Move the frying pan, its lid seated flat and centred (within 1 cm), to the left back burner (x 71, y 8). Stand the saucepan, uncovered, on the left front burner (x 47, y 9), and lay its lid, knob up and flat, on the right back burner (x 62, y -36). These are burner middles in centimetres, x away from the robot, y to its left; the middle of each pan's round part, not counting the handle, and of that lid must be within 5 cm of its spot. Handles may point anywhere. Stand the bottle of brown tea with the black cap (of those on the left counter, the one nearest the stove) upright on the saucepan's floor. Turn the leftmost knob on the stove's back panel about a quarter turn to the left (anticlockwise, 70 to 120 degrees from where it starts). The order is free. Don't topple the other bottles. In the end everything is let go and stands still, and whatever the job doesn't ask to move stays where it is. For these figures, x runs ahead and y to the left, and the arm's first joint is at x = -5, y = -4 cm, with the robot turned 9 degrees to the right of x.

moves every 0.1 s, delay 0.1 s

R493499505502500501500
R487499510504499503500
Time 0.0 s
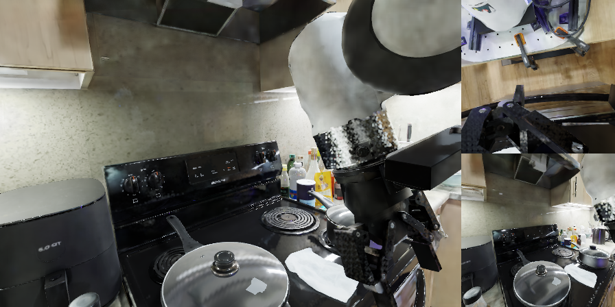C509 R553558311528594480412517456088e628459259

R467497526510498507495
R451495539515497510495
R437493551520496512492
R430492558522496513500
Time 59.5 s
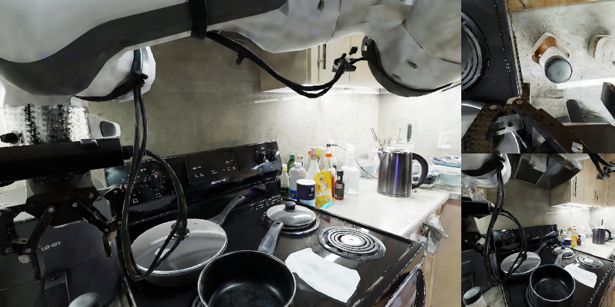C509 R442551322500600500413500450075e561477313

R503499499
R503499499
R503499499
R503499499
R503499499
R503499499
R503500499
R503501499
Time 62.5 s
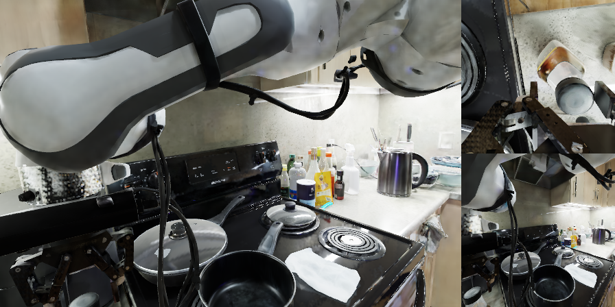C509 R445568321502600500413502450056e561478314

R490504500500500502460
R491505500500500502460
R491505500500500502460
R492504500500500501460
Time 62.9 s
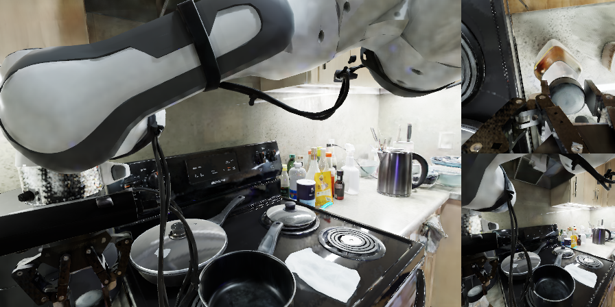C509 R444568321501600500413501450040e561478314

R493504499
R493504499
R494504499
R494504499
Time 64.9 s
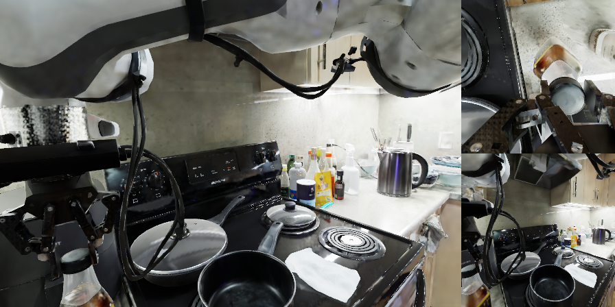C509 R441548323500600502412501452040e561478312

R514426496497497499490
R524429501497497500490
R533434505498497500490
R543448509498496500490
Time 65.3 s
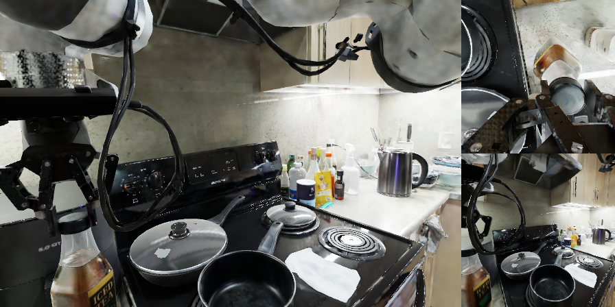C509 R442535324499600501412500452040e562476311

R552460513498496499490
R553471512499497498490
R557479512499497498490
R558483510500497499490
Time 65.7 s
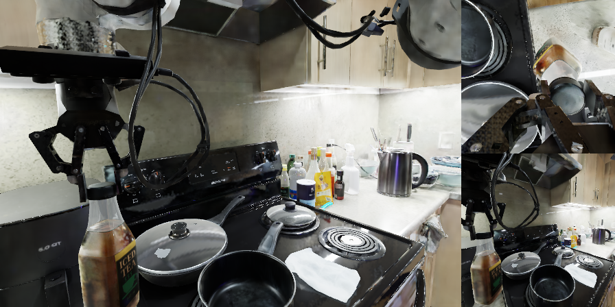C509 R452526330500600500412500452040e570470310

R559485511500497500490
R546485506501497501490
R547485507501497501490
R548486508501497502490
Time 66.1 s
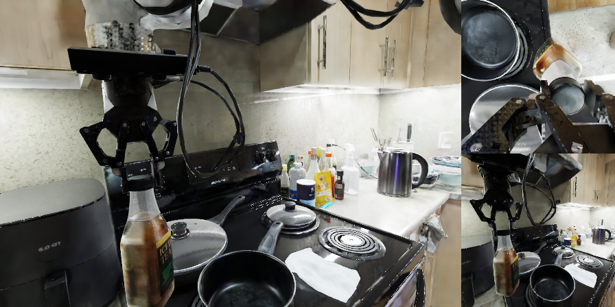C509 R464526335502600499412501452040e579463307

R552486511501497502490
R543485508501498502490
R545484509501498502490
R546484509501498503490
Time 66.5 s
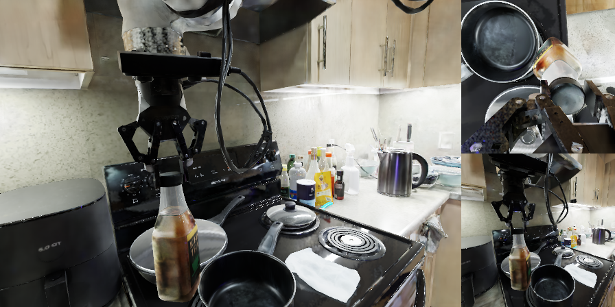C509 R476526341503600499413502452040e587459301

R550484511501498503490
R541484507501498503490
R542485508501498503490
R543487508501497503490
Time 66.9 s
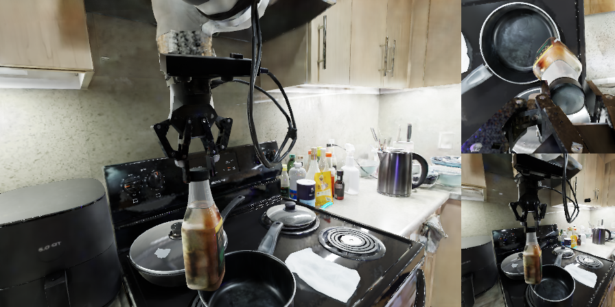C509 R485526345503600499412502452040e593456296

R543489508501497503490
R542498508501497503490
R539508506501497504490
R528520501501497504490
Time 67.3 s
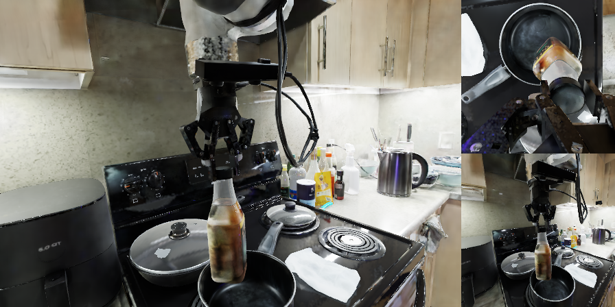C509 R496528350503600499413503452040e597455291

R520528497501498504490
R512524494500498504490
R508521492500498504490
R505515493500498504490
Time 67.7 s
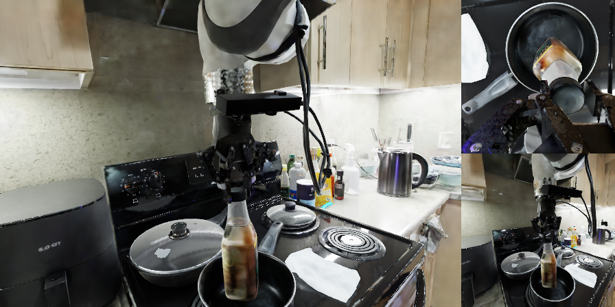C509 R501540352503600500413503452040e599454289

R503510494500497504490
R502506494500497503490
R500502494500497503490
R499496495500497503490
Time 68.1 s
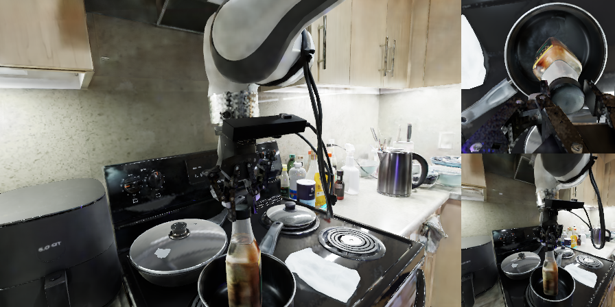C509 R503548352503600500413502452040e599454289

R497494495500497503490
R497494495500497503490
R496492495500497503490
R497493495500498503490
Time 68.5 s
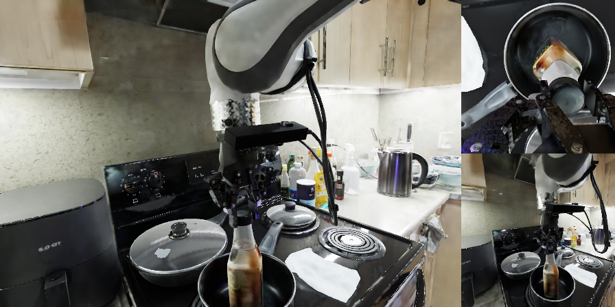C509 R503551351503600500413502452040e599454289

R497495495500498503490
R497498495500498503490
R497501495500498503490
R498500495500498503490
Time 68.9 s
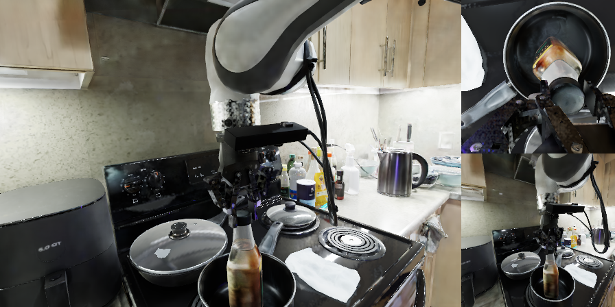C509 R503551352502600500413502451040e599454289

R498500495500498503490
R498500494500498503490
R498500494500498502490
R499500494500498502490
R499500494500498502490
R499500494499498502490
